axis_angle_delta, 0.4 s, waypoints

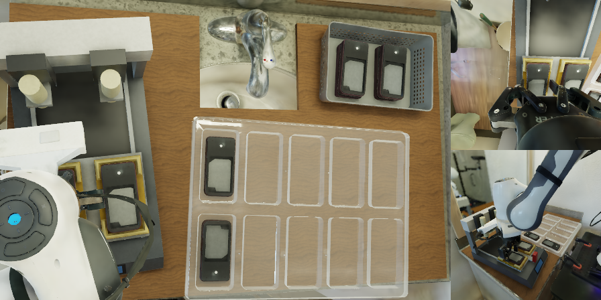R 398 315 97, 0 0 -100, 19 -98 0, 69. Camera 435 236 868, 8 -23 -97, 6 -97 23

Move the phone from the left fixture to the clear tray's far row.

position: -0.3 -0.2 0.0; rotation: -0.33 0.66 -0.68 0.3; gripper: 7.0
